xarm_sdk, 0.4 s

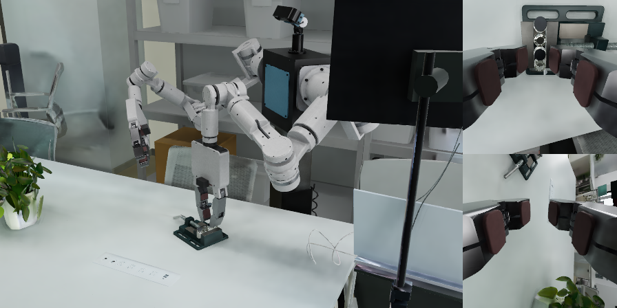R 606 -86 193, 10 86 -51, 40 43 81, 38. L 442 259 73, 0 -1 -100, 31 -95 1, 41. Camera 903 1738 885, -32 -88 -34, -94 34 0
right.set_servo_cartesian([605.9, -86.4, 193.2, 122.0, -17.3, 162.6])
right.set_gripper_position(323)
left.set_servo_cartesian([442.2, 259.2, 72.9, 179.3, 0.1, 18.1])
left.set_gripper_position(344)

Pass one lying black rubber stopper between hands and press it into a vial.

right.set_servo_cartesian([605.9, -86.3, 193.2, 122.0, -17.3, 162.6])
right.set_gripper_position(319)
left.set_servo_cartesian([442.3, 257.7, 76.4, 179.9, -0.1, 18.3])
left.set_gripper_position(232)
